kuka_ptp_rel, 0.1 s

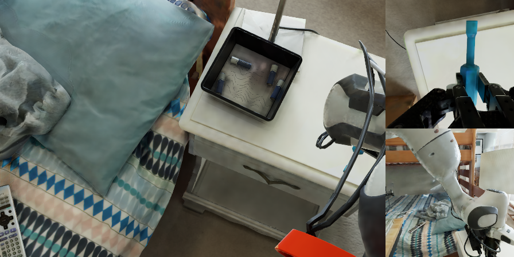R joints -40 50 23 -105 -35 149 19, 594 -166 238, 0 1 -100, 20 98 1, 23. Camera 135 13 1123, 38 15 -91, 36 -93 0

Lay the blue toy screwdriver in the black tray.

GRIP(0.0)
